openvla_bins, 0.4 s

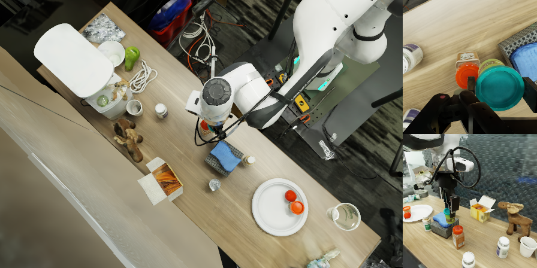R 47 -32 1008, 4 20 98, 37 91 -20, 50. Camera 1165, 0 -19 -98

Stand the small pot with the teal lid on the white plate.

156 152 121 128 128 128 33
